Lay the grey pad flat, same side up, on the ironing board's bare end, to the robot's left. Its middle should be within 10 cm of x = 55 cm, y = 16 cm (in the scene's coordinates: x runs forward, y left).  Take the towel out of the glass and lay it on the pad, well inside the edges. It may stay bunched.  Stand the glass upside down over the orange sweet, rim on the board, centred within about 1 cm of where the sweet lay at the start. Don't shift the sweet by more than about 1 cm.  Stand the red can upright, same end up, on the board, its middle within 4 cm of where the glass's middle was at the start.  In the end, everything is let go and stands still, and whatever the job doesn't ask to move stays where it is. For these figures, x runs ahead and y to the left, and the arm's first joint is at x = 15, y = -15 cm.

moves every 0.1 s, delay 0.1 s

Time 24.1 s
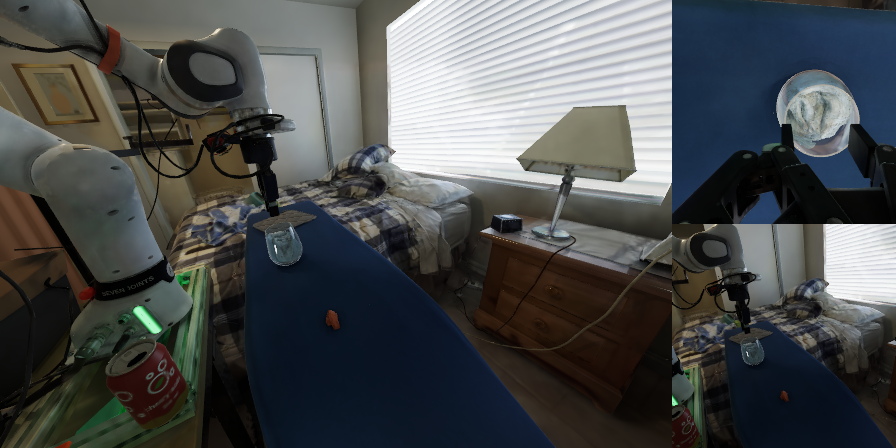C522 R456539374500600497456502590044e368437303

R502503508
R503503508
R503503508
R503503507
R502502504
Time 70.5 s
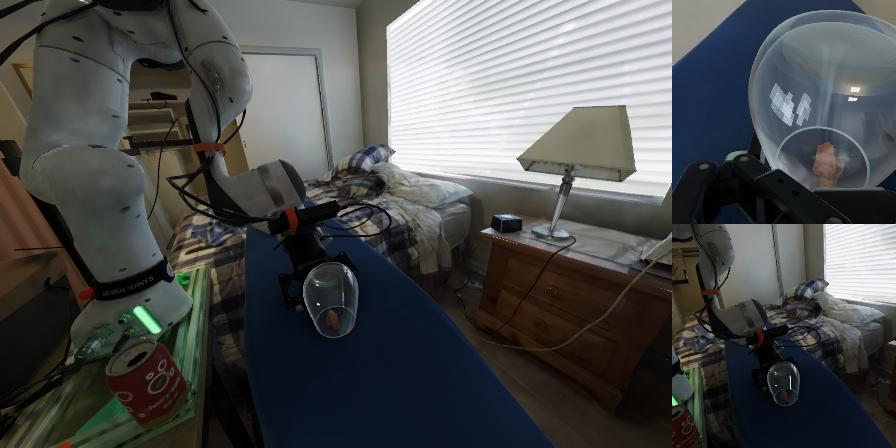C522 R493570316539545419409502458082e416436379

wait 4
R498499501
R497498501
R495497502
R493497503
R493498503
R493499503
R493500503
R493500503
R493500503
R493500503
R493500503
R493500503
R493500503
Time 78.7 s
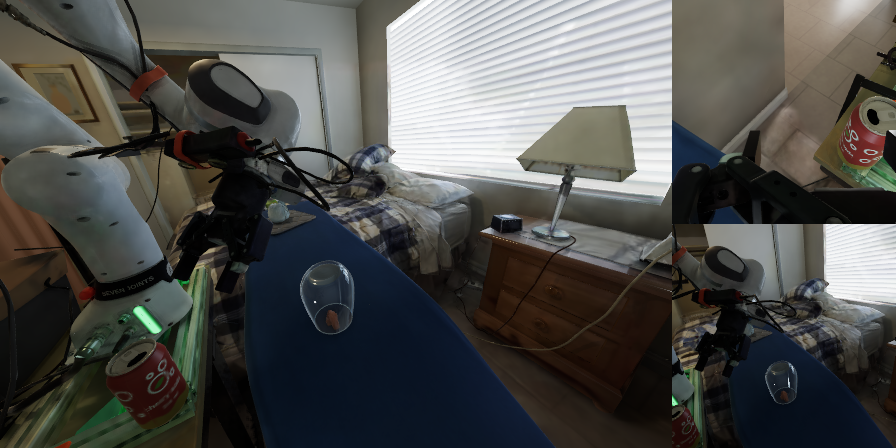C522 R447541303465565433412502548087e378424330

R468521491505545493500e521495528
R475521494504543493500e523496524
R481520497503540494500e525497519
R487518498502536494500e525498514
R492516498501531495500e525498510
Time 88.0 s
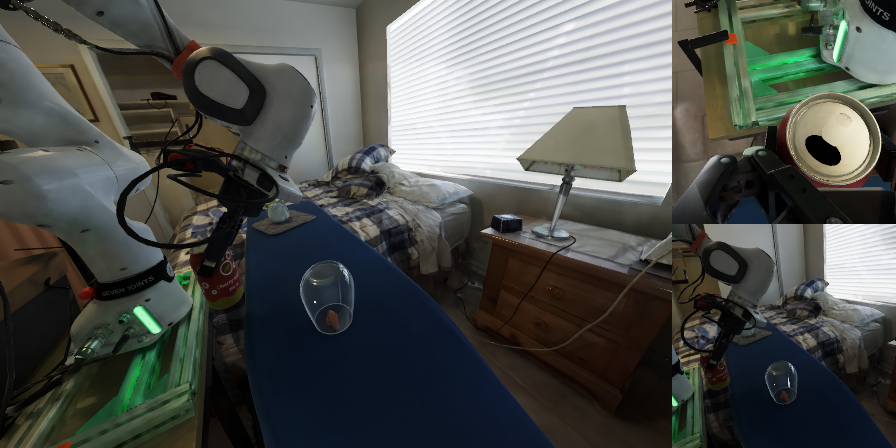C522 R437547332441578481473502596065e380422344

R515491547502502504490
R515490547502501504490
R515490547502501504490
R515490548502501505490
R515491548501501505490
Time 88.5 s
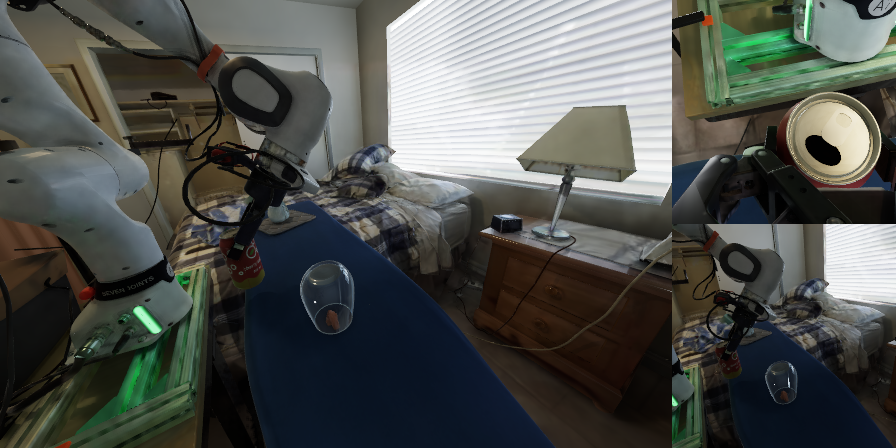C522 R443547345441579482473502596065e387422346

R514491548501501505490
R514491549501501504490
R514491549502501504490
R514490549502501504490
R513490549502501505490
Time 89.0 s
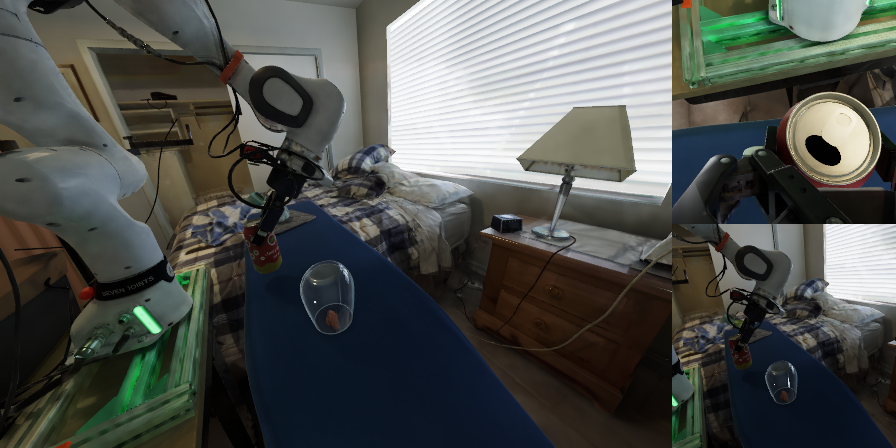C522 R450548358441579481473503596065e395423349

R513490549502502505490
R512496547502502505490
R511502544502501505490
R506508534502501505490
R502512526502501505490
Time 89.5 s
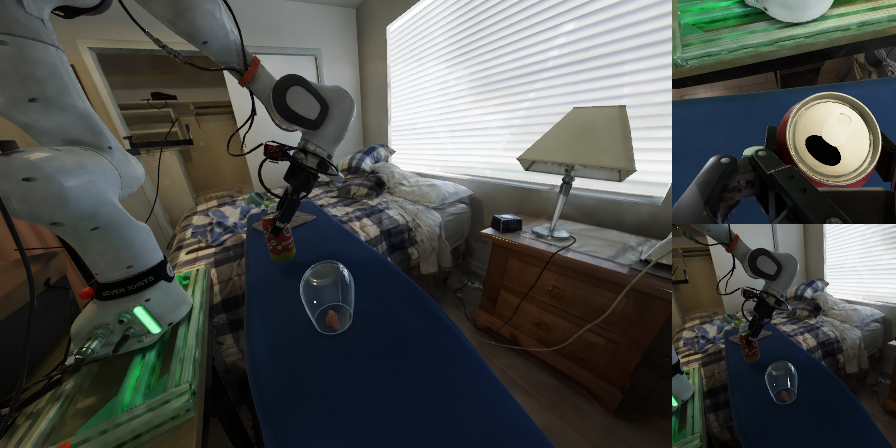C522 R455549371441578482473502596065e403425353

R500513519502501504490
R499512516502501503490
R499508516502501502490
R499505516503501501490
R499500516503501501490
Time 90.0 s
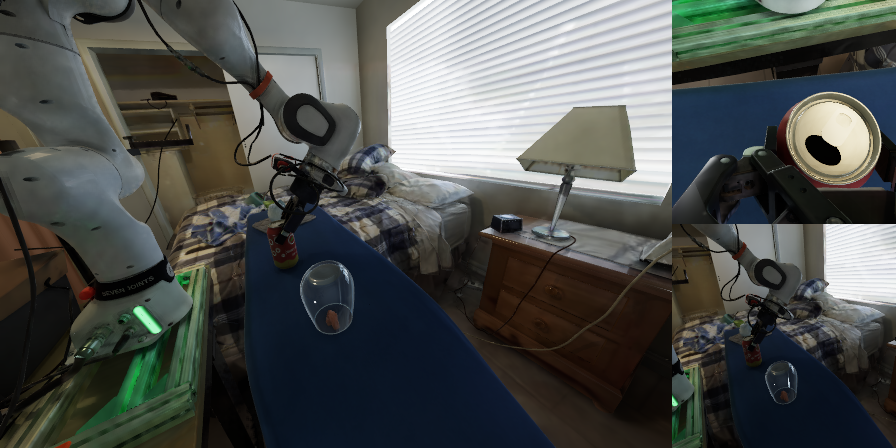C522 R456556372438576481473502596065e410427356

R499500516503501501490
R499500516503501501490
R499500516503501501490
R499500516503501501490
R499500516503501501490
R499500515503501501523
R500500511502501501523
R500500506501500501523
R500499501500500500516
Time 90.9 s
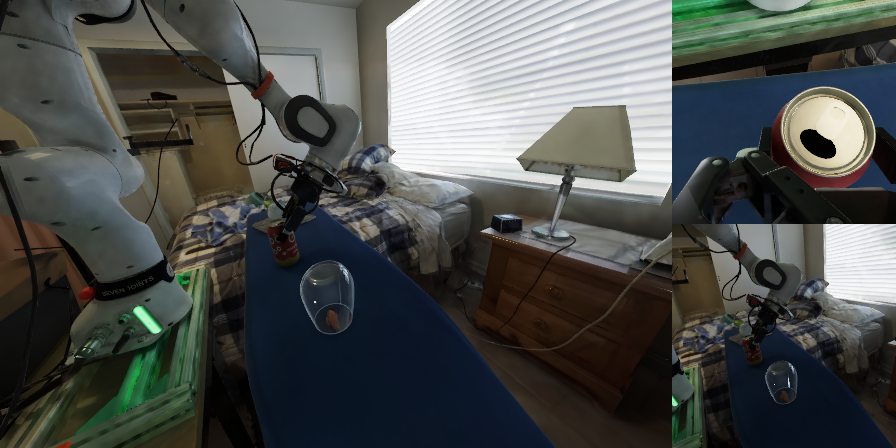C522 R455556376438577484474500597076e410427356

R500497498500500500508
R500496497
R500495497
R499496497
R499496497
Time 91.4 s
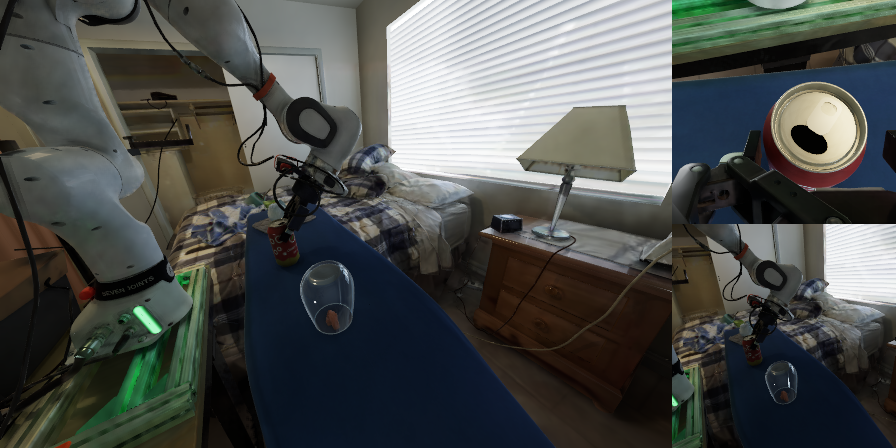C522 R456557377438577484474500597087e411428357

R498496497
R498496497
R498496497
R502491498
R507486500
R513479502
R518474504
R521465505
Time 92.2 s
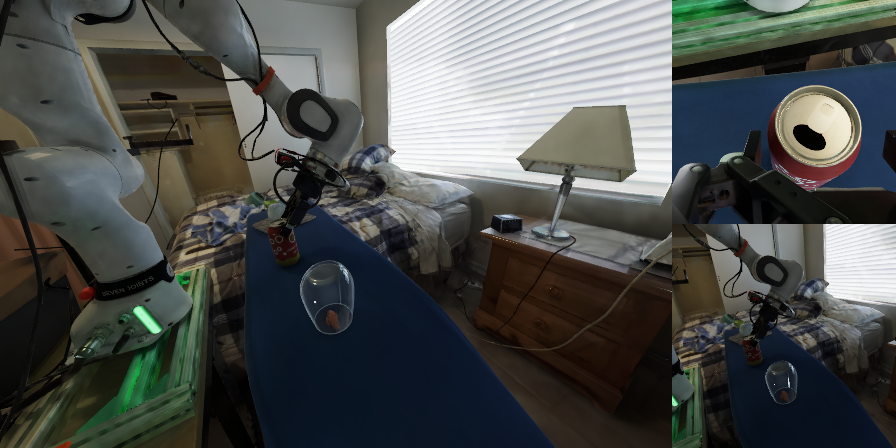C522 R458552377438577484475500597087e410427356

R523458505
R522453505
R520452504
R516460503
R513468502
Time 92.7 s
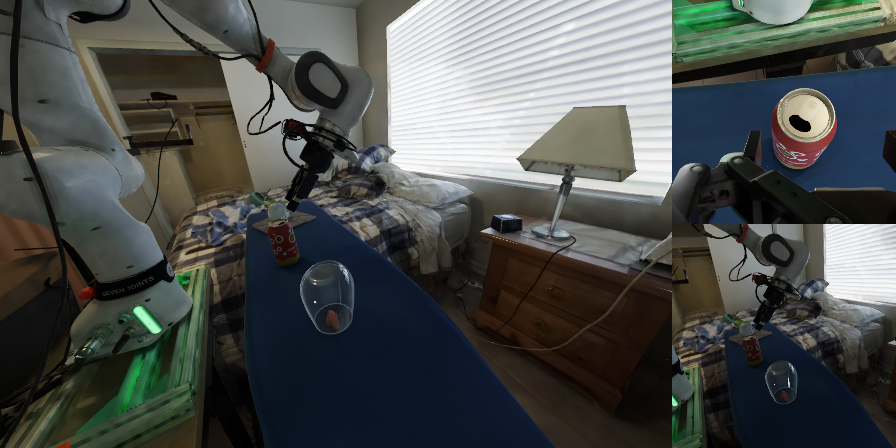C522 R464536379438577484475499597087e408426355

R509482501
R506493501
R504500500
R503502500
R503503500
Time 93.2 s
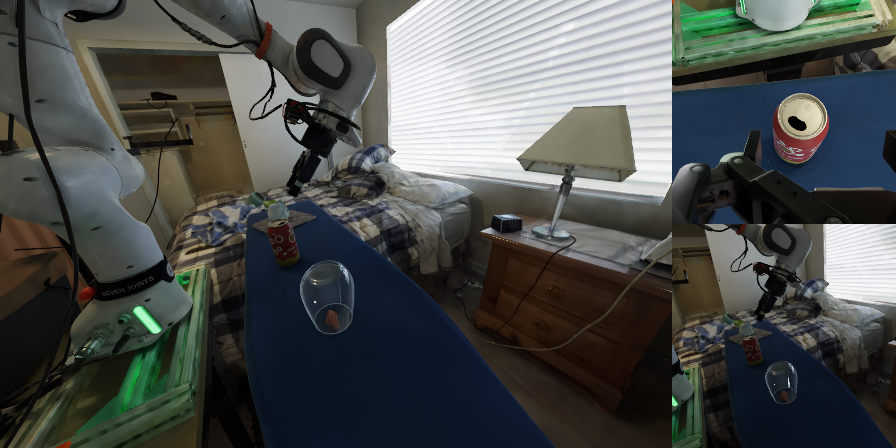C522 R466530379438577484475499597087e407426355

R503503500
R503503500
R502502500
R502501499
hold
hold
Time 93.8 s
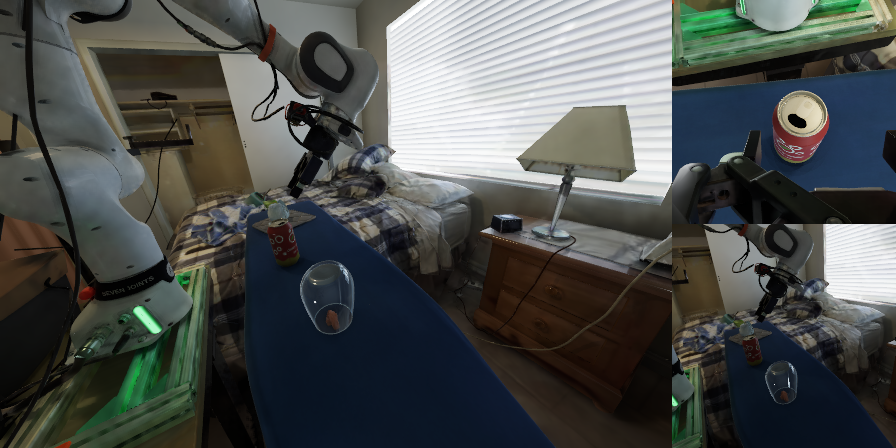C522 R467531380437576484475499597087e409427355

hold
hold
hold
hold
hold
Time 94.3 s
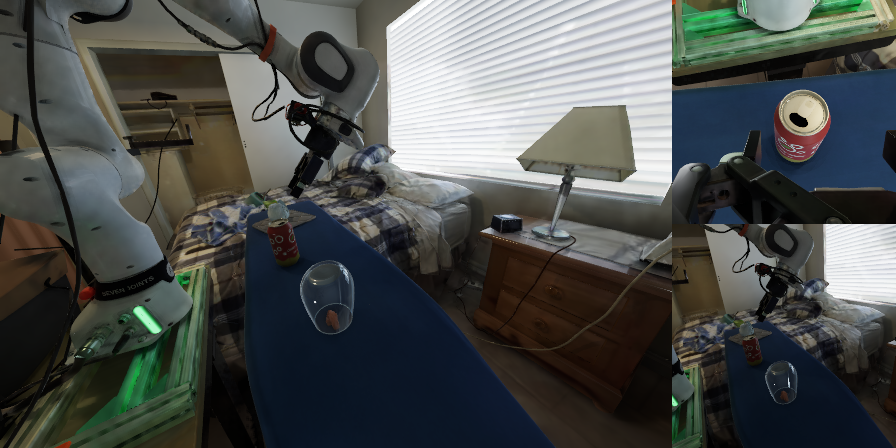C522 R467530379438576484474500597087e409427355

hold
hold
hold
hold
hold
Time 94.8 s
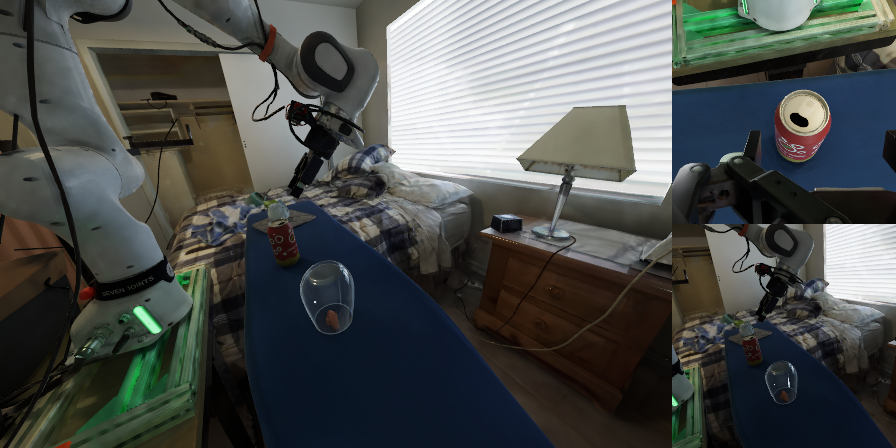C522 R467530379438576484474500597087e409427355

hold
hold
hold
hold
hold
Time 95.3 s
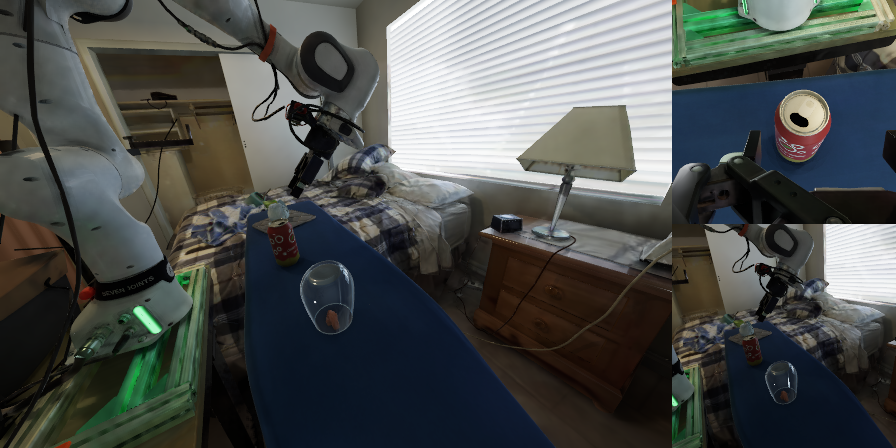C522 R467530379438576484474500597087e409427355

done
